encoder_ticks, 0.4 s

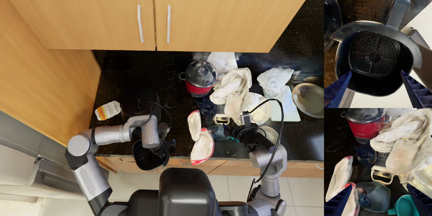R joints -19 -47 -27 -131 -59 91 -81, 442 -325 187, 78 19 -59, 24 -97 0, 103. L joints -100 60 -68 -115 103 91 52, 304 98 136, 3 -3 -100, -69 -72 0, 95. Camera 57 36 1122, 44 2 -90, 3 -100 -1
1834,1509,1737,561,1379,3084,1128,103,912,2725,1276,736,3219,3081,2638,95

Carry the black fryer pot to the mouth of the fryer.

1834,1509,1737,561,1379,3084,1128,103,866,2658,1236,815,3225,3068,2393,95
